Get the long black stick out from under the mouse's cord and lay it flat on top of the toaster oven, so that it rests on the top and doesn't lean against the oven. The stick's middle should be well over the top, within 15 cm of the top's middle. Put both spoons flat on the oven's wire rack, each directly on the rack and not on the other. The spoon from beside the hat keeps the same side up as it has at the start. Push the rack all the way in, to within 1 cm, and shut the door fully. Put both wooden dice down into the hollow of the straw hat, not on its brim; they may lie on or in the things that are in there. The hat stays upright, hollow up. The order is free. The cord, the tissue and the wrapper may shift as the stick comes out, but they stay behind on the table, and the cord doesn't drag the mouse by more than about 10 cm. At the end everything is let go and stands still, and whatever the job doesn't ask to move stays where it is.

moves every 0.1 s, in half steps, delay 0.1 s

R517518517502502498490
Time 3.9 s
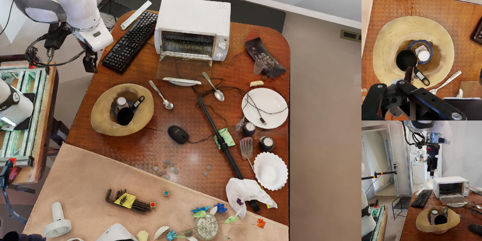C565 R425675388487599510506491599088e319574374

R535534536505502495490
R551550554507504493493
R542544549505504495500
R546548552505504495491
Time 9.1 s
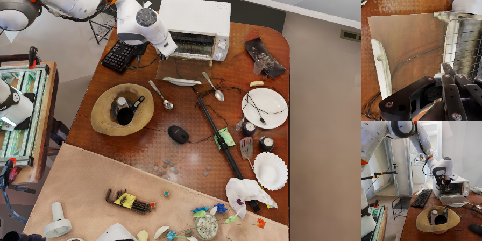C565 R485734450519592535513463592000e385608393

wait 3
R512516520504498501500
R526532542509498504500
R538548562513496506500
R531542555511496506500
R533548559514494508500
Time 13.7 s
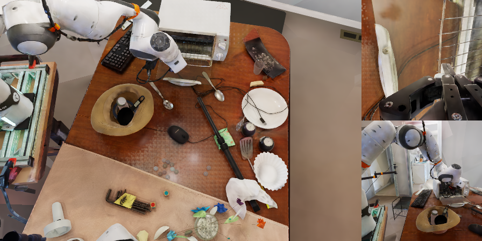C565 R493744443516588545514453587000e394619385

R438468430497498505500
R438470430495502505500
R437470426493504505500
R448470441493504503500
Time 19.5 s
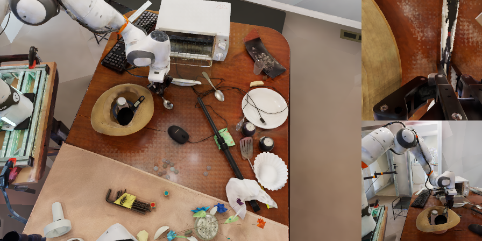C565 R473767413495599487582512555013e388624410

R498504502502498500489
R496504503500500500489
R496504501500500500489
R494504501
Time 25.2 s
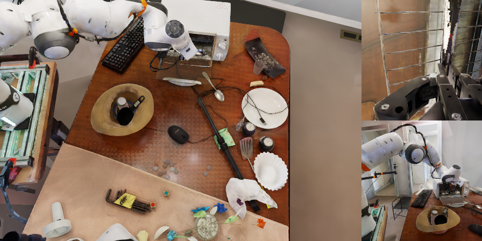C565 R504749466513588546511453588011e398638396

hold
hold
hold
hold
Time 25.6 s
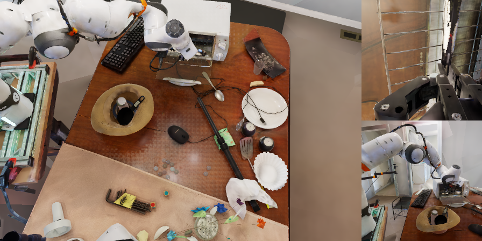C565 R504749465513588545512453588011e398639397

hold
R500498500500500500514
R500498500500500500514
R500498500500500500513
hold
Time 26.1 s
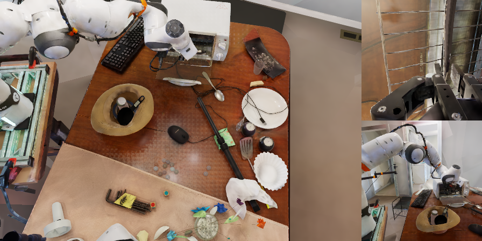C565 R504749465513588545512453588022e398638397

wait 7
R495478485
R492454469
R491434439
R484418414
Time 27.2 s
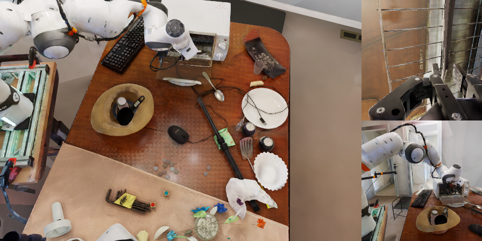C565 R505747464514588545512453588025e398637395

R481426398
R476438395
R475452399502494502500
R473468432504494501500
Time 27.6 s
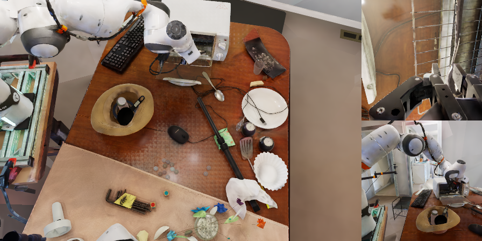C565 R507738450515589543514455588025e397628389

R476474437504496501500
R480474437504500499500
R484472426
R485474442
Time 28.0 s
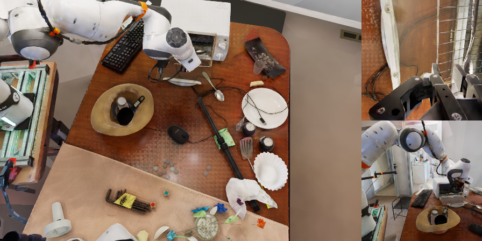C565 R507736438514589543516455588025e396624383

R492476434502506498500
R495480430502514498500
R499482421500520498500
R509490409498530498500
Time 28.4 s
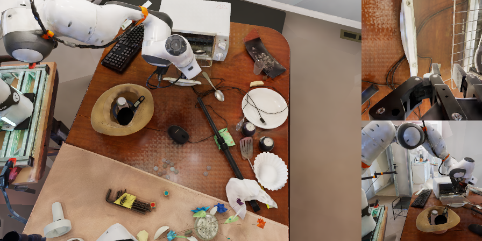C565 R508735427516589542520456587025e395621379

R516494403495540497500
R513496428495536497500
R513500430495538497506
R517500430495542497506
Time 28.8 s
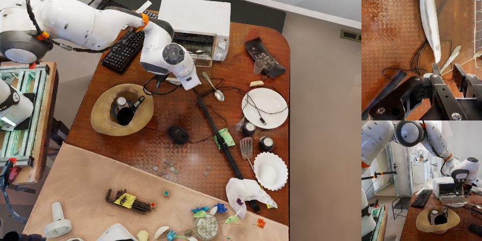C565 R511735414522591537534458584026e395619377

R512498445495534497500
R515500438493538495500
R520500431493542495500
R516500444495536495500
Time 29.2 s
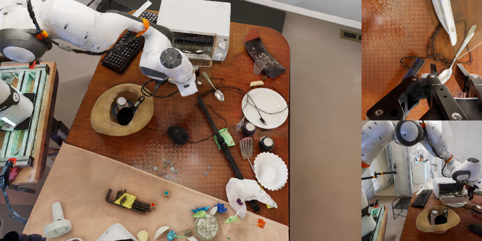C565 R514737404527592529548461578031e395619378

R518502435495538495505
R521504429493542495505
R518506442495534497500
R523510437493538495500
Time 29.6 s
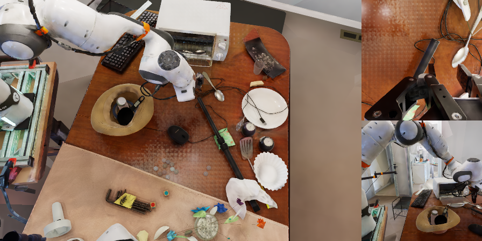C565 R517737393532593520562463569036e395620380

R530512431493542495500
R528512444495534495500
R532512443495534493500
R535512447495532493500
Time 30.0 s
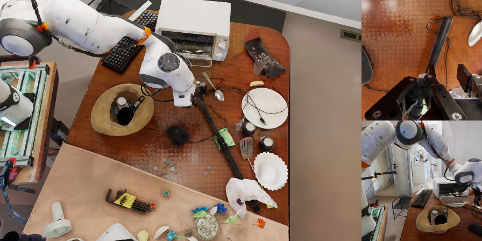C565 R518738384534593511574466558036e395621382

R536512444495532493500
R531510462495524493500
R531510468497520494506
R527510472497518494506
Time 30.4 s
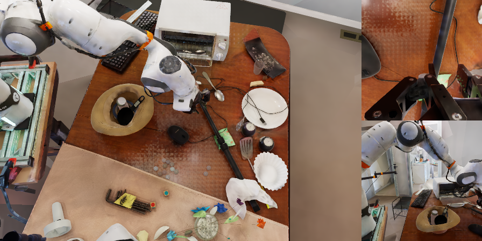C565 R521739376536593504582467548037e396624384

R525508473497516494500
R524508475497514494500
R521508480497512496500
R519508482497512496500
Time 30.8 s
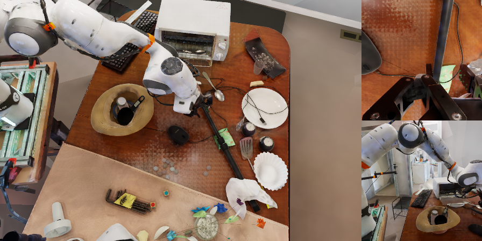C565 R523740372537593500585467541042e397626385

R517508483497512496500
R517508483497510496500
R514506487498508498500
R513506492
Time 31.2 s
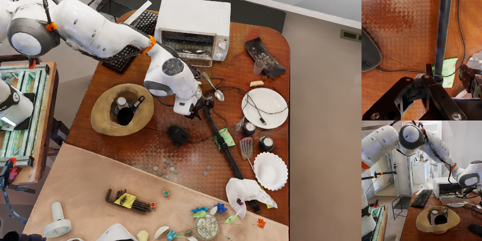C565 R524740369537593497587467537042e398628386

R510504498
R508504500
R506504501
R504504501
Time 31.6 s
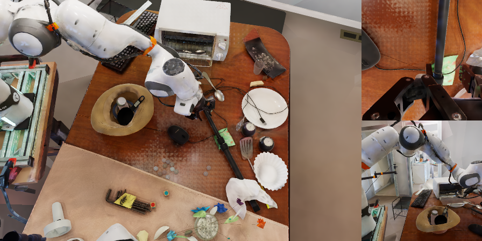C565 R525740368537593495587466536042e398629386

R504504501
R502504502
hold
hold
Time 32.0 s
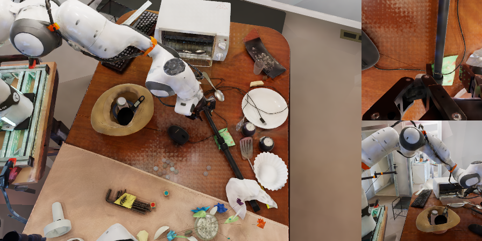C565 R526741368537593495587467536042e398630386

hold
hold
hold
R514526497503500495500
R528552497504498491500
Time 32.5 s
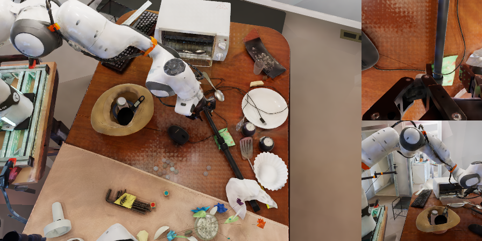C565 R526741368538593495587466535042e399631386

R541572492506498487500
R551584490505496483500
R557582487505496483500
R555570490505494483500
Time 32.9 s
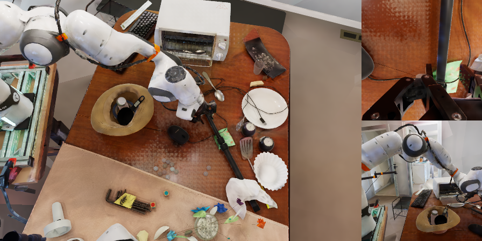C565 R529750368540592497587464533042e401638384

R551550492505494483500
R548536495503494485500
R542526496502494487500
R538520497502496489500
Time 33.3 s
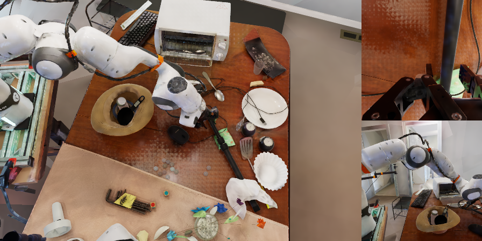C565 R533760367543590498585460533042e403650381

R532518498502496491500
R526514497503496493500
R522514496503498495500
R520514496
